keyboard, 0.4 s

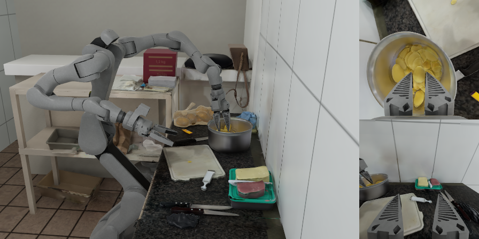R -30 641 1504, 92 36 -13, -13 -3 -99, 119. L 250 745 1880, 19 98 -6, -94 20 29, 42. Camera 847, 0 34 94, 100 0 0

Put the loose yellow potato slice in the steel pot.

L> r1 x4
